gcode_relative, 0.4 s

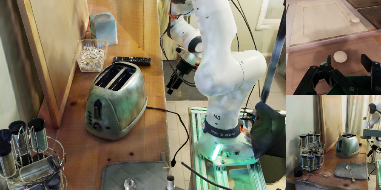R 184 -432 -139, 50 23 -84, -6 97 23, 70. Camera 213 959 874, 6 -80 -60, -100 -7 0

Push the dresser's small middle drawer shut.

G91 G1 X0.0 Y0.0 Z0.0 A0.1 B0.0 C0.1 S69.5
